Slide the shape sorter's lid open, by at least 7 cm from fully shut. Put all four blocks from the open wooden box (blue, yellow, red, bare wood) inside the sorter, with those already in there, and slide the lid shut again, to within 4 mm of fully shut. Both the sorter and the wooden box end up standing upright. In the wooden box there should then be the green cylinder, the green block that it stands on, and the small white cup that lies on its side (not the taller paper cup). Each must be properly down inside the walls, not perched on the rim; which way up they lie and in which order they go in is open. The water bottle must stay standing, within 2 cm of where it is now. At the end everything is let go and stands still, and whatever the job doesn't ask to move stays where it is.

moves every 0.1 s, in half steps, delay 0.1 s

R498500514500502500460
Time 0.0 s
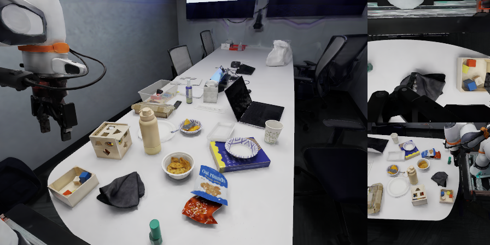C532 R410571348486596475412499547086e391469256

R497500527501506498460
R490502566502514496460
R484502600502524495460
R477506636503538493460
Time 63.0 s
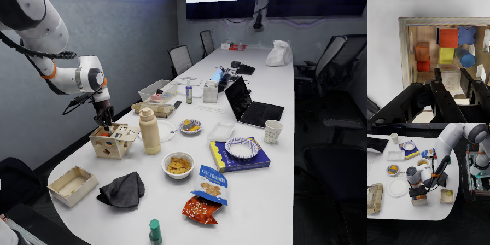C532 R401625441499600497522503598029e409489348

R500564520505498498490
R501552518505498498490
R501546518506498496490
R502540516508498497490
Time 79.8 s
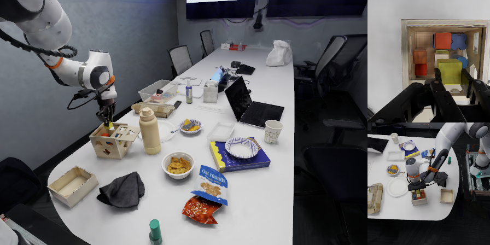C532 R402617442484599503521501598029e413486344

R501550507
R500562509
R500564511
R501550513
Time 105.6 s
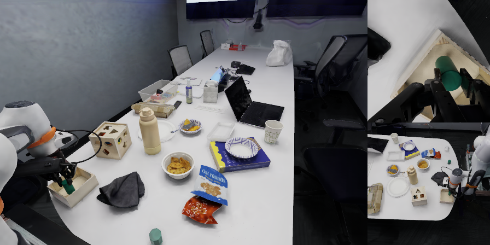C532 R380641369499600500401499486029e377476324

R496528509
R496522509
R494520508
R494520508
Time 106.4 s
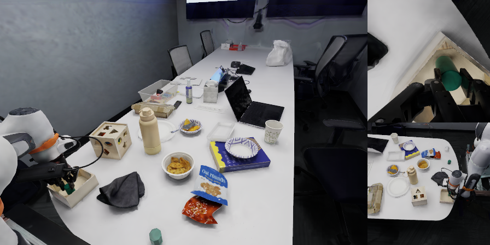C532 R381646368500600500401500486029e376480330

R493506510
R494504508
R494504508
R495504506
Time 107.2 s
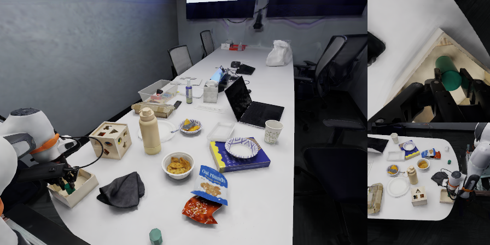C532 R380647370499600500401499486029e376481331

hold
hold
R501498498500500500514
R501498498500500500509
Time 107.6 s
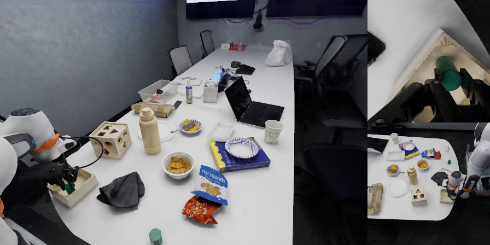C532 R380647370499600500401499486029e376481331

R501498498500500500509
hold
hold
hold
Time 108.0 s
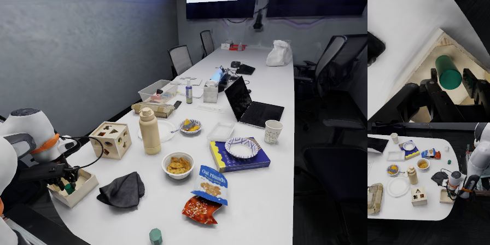C532 R380647370499600500401499486038e376480330

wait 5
R503486499
R502474501
R508448501500502500500
R510428498500504500500
R529416489498510504500
R547414479496512505500
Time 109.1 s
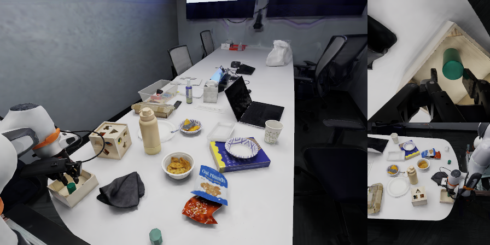C532 R384640373503600503401503486038e378477325

R583422471494518508528
R609430466494524508528
R626442458493528510524
R629454452495530511515
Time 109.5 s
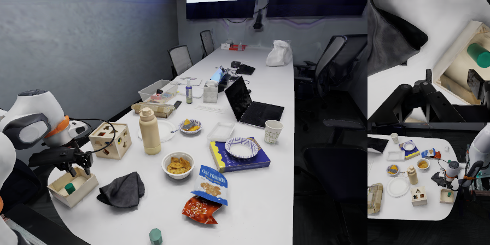C532 R406629372505600503400505497063e391469315

R622466443495532511506
R615476438497534512500
R612486430497536512500e644484428
R621492425497538512500
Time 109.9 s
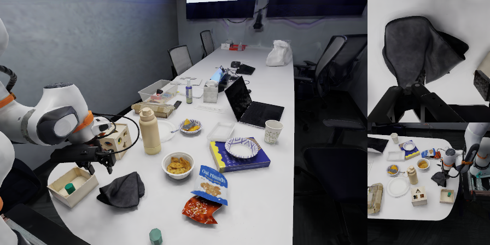C532 R427626363504600501401504511066e407465308

R628496419500540511500
R626500418500538509500
R617508410499536506500
R614510402498530504500
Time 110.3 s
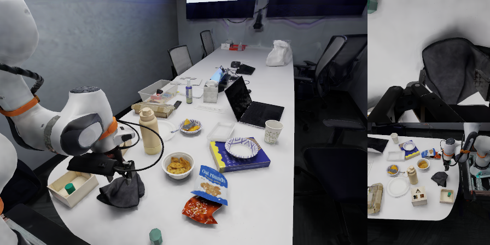C532 R445626352501600501404500529066e417464303

R577506431499520502500
R542502464500510500500e498500505
R517500492e491500511
R508500501
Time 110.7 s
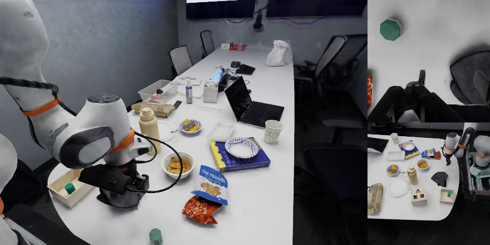C532 R453627343498600501407498537066e420465301

R511500500
R512500497
R512500499
R509500500
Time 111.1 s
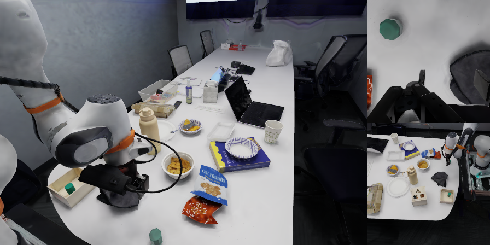C532 R454627343499600501407499537066e418465302

R506500501e503500499
Re506500496
Re508500492
R504498502e511500490
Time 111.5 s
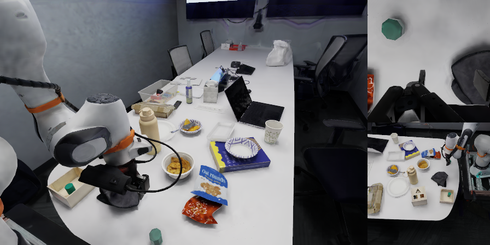C532 R454627343500600500407500537066e417465304

R504498502e513500486
R500498504
R496498505e510500487
R494498504e510500487
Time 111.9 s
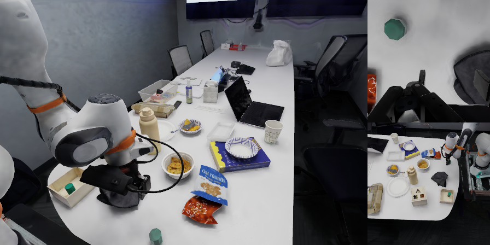C532 R455627343500600501407500537066e417465304

R495498502e510498487
R496498500
R495498502
R495498502
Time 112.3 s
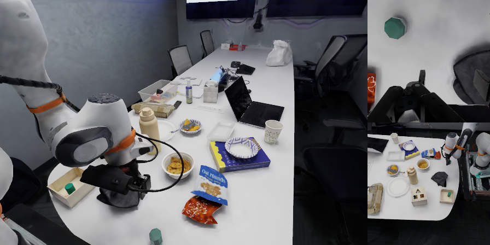C532 R455627343501600500407500536066e417465304

R495498502
R496500500
R496500500
R496500498e509500491
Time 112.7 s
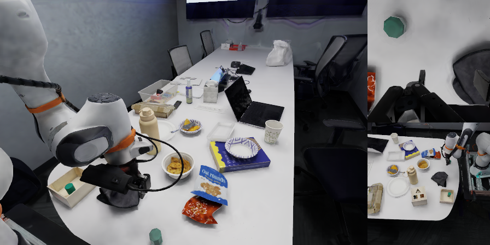C532 R455627344501600501407500536066e418465303

R496500498e508500492
R497502497
R497502497
R495502498e508500492
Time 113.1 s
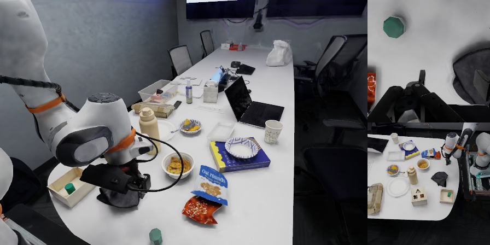C532 R455627344500600501407500537066e418465303

R496502498e508500492
Re508500492
Re508500492
Re508500492
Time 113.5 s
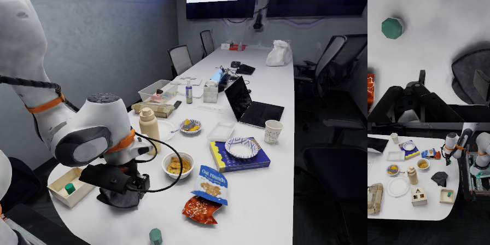C532 R454627344500600501407500538066e418465303

R503500497e508500492
Re508500492
Re508500492
Re508500492
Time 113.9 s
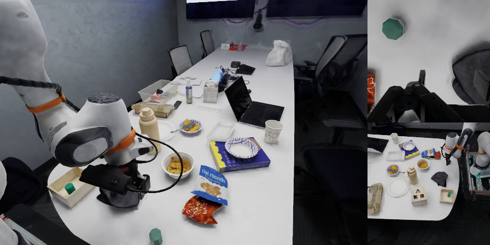C532 R455627343500600501407500537066e418465303

Re508500492
Re508500492
Re508500492
Re508500492
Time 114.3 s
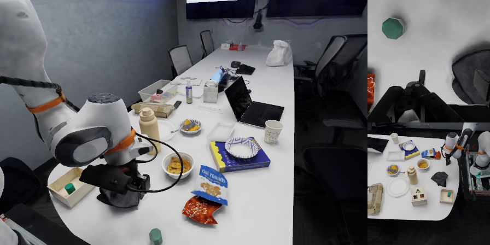C532 R455627343500600501407500537066e418465303

Re508500492
Re508500492
Re508500492
Re508500492
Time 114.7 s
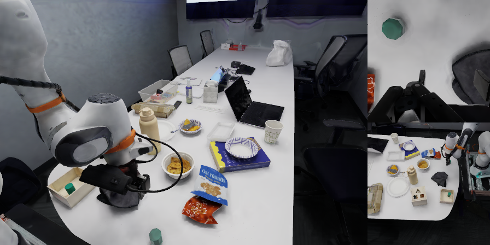C532 R455627343500600501407500537066e418465303

Re508500492
Re508500492
Re508500492
Re508500492
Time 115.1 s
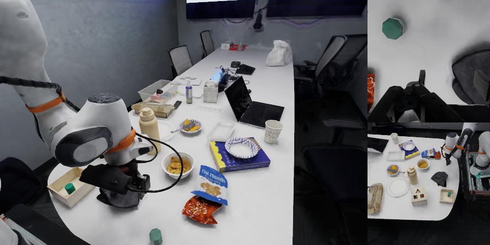C532 R455627343500600501407500537066e418465303

Re508500492
Re508500492
Re508500492
Re508500492
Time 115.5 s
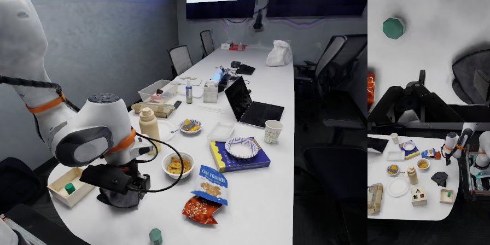C532 R455627343500600501407500537066e418465303

Re508500492
Re508500492
Re508500492
Re508500492
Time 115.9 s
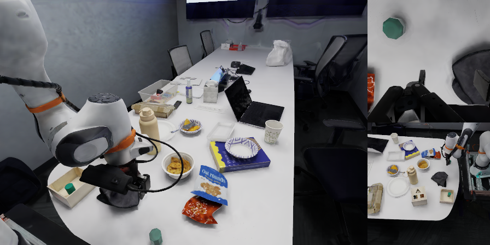C532 R455627343500600501407500536066e418465303

Re508500492
Re508500492
Re508500492
Re508500492
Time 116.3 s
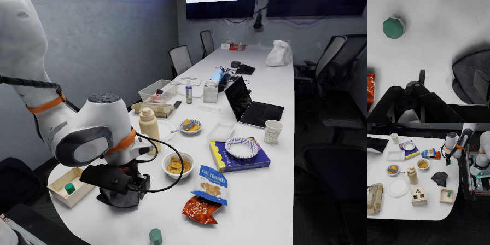C532 R455627343500600501407500536066e418465303

Re508500492
Re508500492
Re508500492
Re508500492
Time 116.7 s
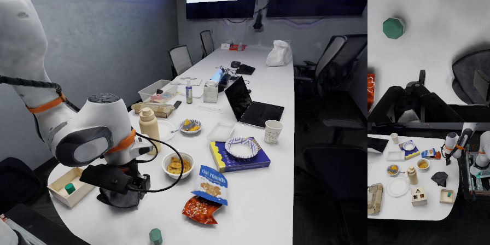C532 R455627343500600501407500537066e418465303

Re508500492
Re508500492
Re508500492
hold
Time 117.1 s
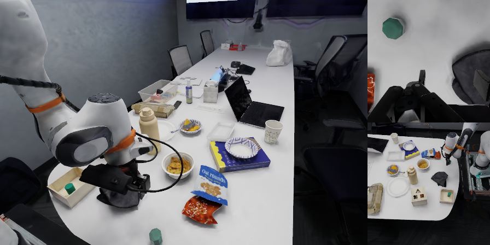C532 R455627343500600501407500537066e418465303

hold
hold
hold
R509500491
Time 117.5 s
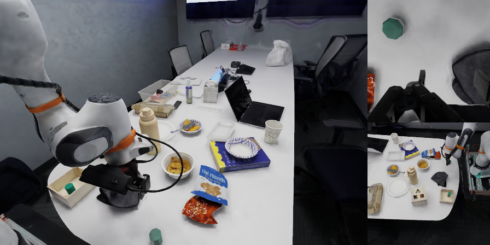C532 R455627343500600501407500537066e418465303

R518502479
R536506459500504500500
R550510441500506500500
R559518428500510500500
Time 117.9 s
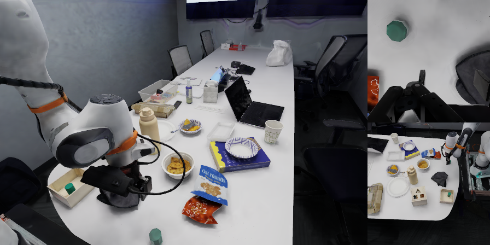C532 R458627340500600501408499540066e419465303

R561528422500514500500
R558540425498514499500
R555548435497512497500
R549546449495506496500
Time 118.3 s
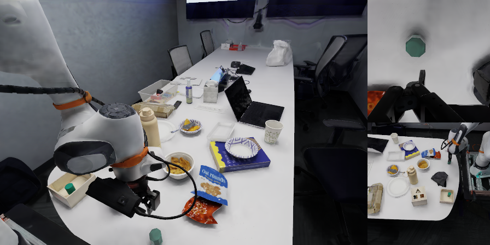C532 R465630330497600503413496549066e423466305

R540550459495502496500
R533550464495500496500
R529548469496500494500
R524546471494500493500
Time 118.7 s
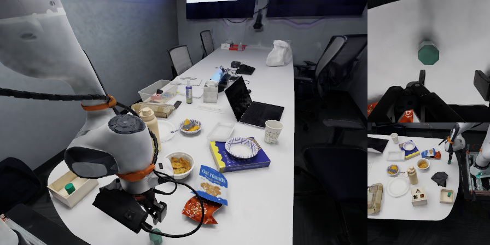C532 R469635327497600504414496551066e429469310

R521542472494498495500e553534539
R516536474494498495500
R514532478494498495500
R512532479494496493500
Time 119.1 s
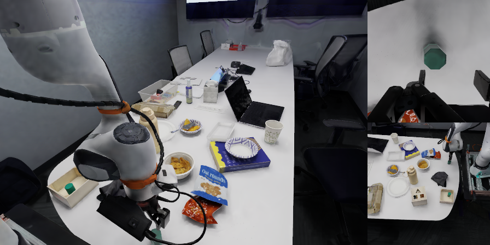C532 R470638326497600504415495552066e435472312

R512532477494496493500
R511530476494496495500
R509526475493498497500
R506520476492498494500
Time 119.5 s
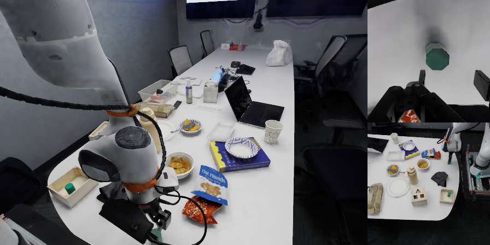C532 R471641326497600504415495552066e438474313

R505516478492498494500
R503514477492496494500
R503512477494496495500
R502512481494498495500
